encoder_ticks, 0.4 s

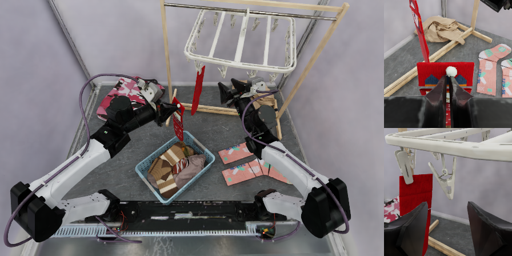R joints 24 64 44 42 1 -1, 358 -144 388, 85 37 38, 40 -91 0, 49. L joints -33 61 53 9 22 1, 282 45 342, 57 -82 0, -82 -57 0, 2. Camera -193 1 891, 57 -2 -82, -1 -100 2
2320,2773,2545,2531,2057,2039,49,1673,2747,2654,2147,2294,2054,2

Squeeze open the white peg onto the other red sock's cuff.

2320,2773,2545,2532,2057,2039,50,1572,2847,2663,2312,2222,2031,0
